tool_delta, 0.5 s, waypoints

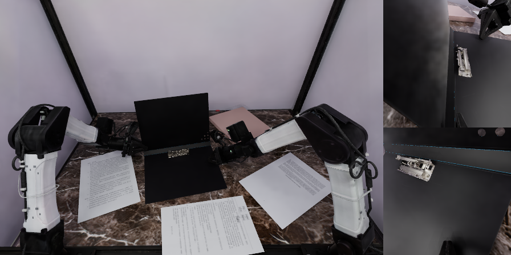R 65 642 555, -69 67 28, 69 49 53, 0. L -223 614 612, 92 35 17, 24 -18 -95, 18. Camera 657, -2 64 77, 100 2 0

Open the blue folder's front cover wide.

R475513506498494503500 L534485505505510485515
